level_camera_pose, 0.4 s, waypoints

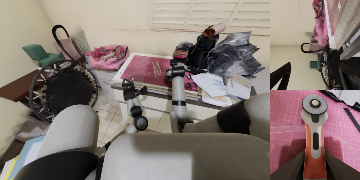R 294 413 553, 28 64 72, 96 -21 -19, 29. L -62 367 402, -34 1 94, 0 100 -1, 77. Base. Camera 429, 0 72 70, 100 1 0
R574603388528564572596479481029 L484592350466501594500600499077 B500500500

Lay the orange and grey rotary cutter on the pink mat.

R574603389528563572596479481048 L484592350466501594501600499078 B500500499
